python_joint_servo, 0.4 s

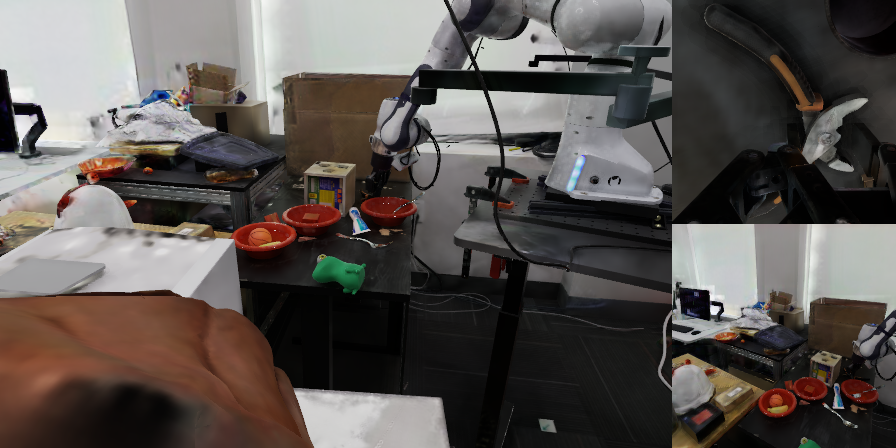R joints -35 71 9 -88 -19 169 -10, 615 -267 22, 17 -2 -99, 9 100 0, 43. Camera 5 1104 558, 45 -80 -39, -87 -49 0
arm.servo_j([-0.604, 1.232, 0.159, -1.544, -0.337, 2.942, -0.176])
arm.gripper.move(0.043)

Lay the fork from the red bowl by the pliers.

arm.servo_j([-0.610, 1.149, 0.158, -1.646, -0.336, 2.963, -0.167])
